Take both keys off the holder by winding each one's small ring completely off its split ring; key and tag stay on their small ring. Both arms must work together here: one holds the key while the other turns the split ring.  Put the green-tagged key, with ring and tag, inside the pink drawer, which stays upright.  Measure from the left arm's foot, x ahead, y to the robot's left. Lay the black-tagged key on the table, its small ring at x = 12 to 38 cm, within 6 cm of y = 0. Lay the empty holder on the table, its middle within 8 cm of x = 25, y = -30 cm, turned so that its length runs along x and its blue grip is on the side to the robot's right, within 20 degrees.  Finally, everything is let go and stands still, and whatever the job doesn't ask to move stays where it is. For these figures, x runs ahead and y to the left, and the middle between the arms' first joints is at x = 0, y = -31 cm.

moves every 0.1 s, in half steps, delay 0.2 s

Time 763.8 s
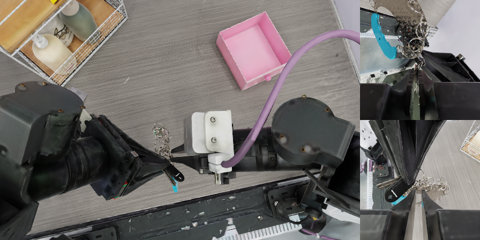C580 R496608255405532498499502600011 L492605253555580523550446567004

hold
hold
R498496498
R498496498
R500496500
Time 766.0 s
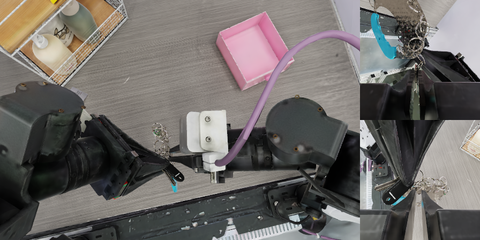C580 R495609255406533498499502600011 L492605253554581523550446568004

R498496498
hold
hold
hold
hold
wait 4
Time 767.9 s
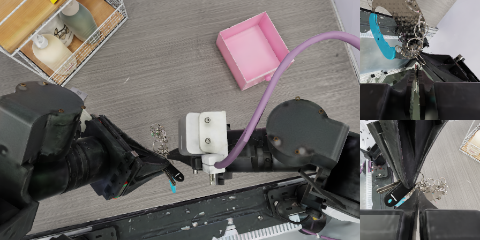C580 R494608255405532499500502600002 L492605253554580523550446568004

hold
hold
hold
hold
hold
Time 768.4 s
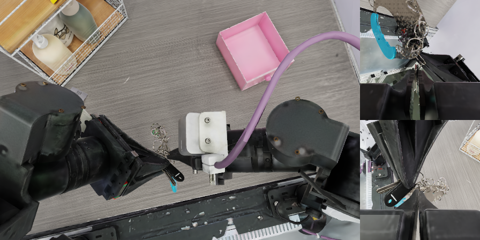C580 R494608255405532499500502600002 L492605253554580523550446568004

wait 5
R500502500502498509498
R500502500505498517498 L500500498500502500497
R500502500506496528498 L500500498500504500497
R500502500505496534498 L500498498500506500497
R497502504506494538498 L498498500502508500497
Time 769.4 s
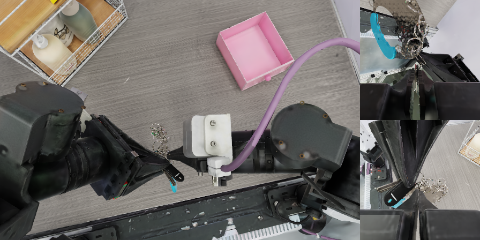C580 R494608255404529499500500600002 L492605253554581523550446568004

R495502503505494542498 L498498502502510502497
R495502505505492544498 L497498505502510502497
R495500505507492546498 L499496506502512502497
R495496505506492548498 L499492506502514500497
R495492503508492551498 L498488502502516498497
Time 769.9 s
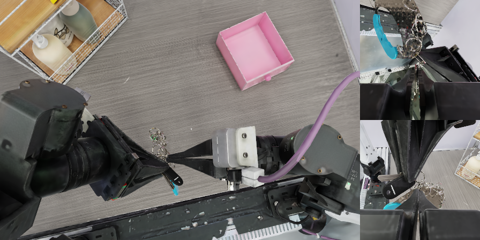C580 R494609254400502497497494600002 L492606252555582519554448566004

R497492505508494551498 L498486500502518498497
R497492505508494549498 L498488498502518500497
R497494505507494546498 L498490498502518500497
R499494506505494544498 L501490496502518498497
R501494504506494540498 L501490496501518496497
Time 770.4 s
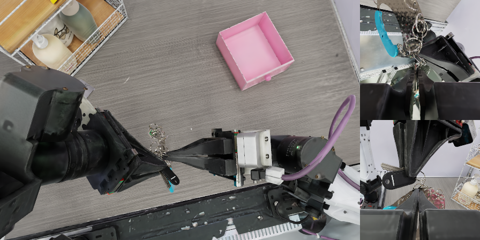C580 R493610255404472494497489599002 L491606252554583515560449562004

R503492505504496538498 L503488496501518496497
R507492506504498528498 L505488495501516496497
R507494506503500517498 L507490497501512496497
R509494504502500509498 L507490497501508496497
R507496508 L506492499499504496497
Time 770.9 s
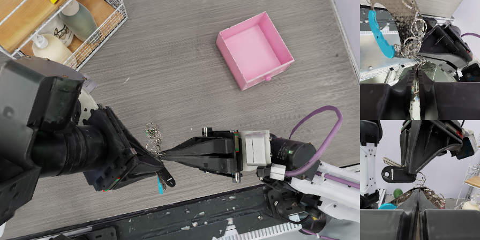C580 R492610255412454489496485599002 L490606252554583511565450557004

R504500509 L504496501
R502502509
R501504506
R501502504
R501502504 L501498496
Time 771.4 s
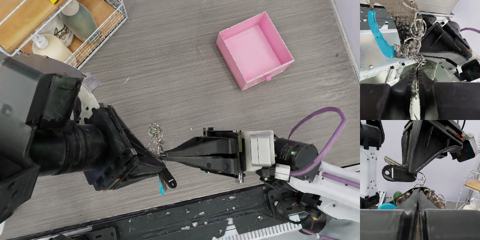C580 R493608254414451489496485599002 L491604252556582510565448555004

L501496496
L503496496
L503496496
L501498496
L500498498
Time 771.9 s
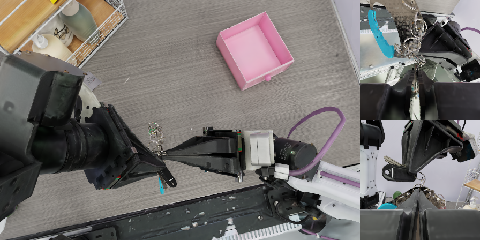C580 R493609255414451488496484599002 L491605252556582510565449556004

hold
L501498496
L501498496
L499498494
L499498496
L497498495
L497498495
L497498495
L499500496
L499500496
L499498496
L497500495
L497500495
L497498495
L499500496
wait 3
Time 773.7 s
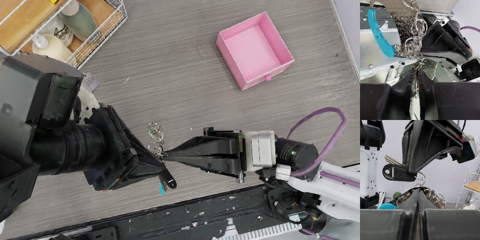C580 R493608254414450488496484599002 L491604252556582510565448556004

R497504504
R497504504
R497504504
R497504504
R497504504
R497504504
R499504504
R497504504
R497504504
R498504502
R499504504
R499504504
R499504504498502500514
R498504502498502500507
R498502502498502500505
hold
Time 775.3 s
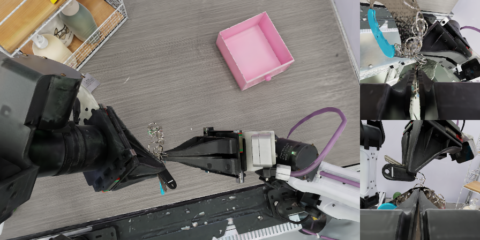C580 R493609255414450488496484599007 L491604251557582510565448556004

L501504504
R500496498 L501504506
R501496496 L501504506
R501494496 L501504504
R501494496 L501504506
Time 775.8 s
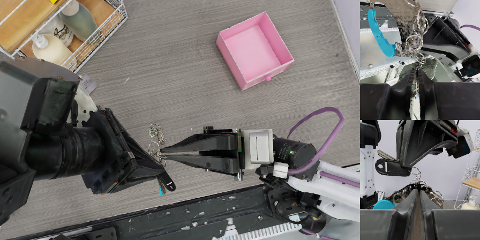C580 R493610256413451491497486599007 L491604251557582510565448556004

R501494496 L501504504
R501494496 L501504504
R501494496 L501504504
R501494496 L501504504
R501496496 L501502504
R501496496
R501496496
R501496496
